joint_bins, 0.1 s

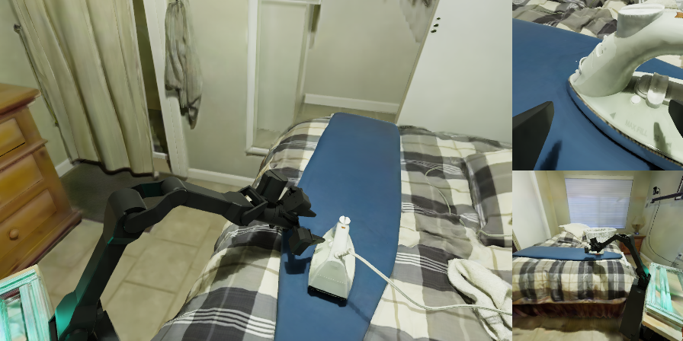R joints -6 125 85 11 25 14, 585 -138 202, 75 -50 -43, -57 -82 -3, 86. Camera 87 -447 779, 54 61 -58, 76 -65 3

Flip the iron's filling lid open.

129 126 132 123 128 110 255
